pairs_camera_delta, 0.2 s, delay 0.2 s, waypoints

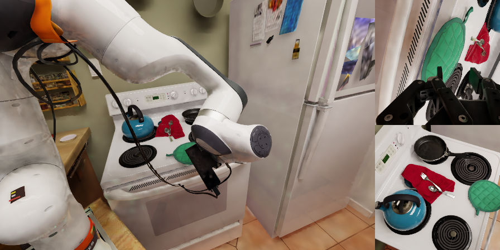R 55 114 639, -30 23 93, -51 -86 4, 44. Camera 462, -9 -90 -43

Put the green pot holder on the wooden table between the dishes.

position x=+3 y=+33 z=+9 rotation rx=+2.4 ry=+5.1 rz=+13.2 grip=-1
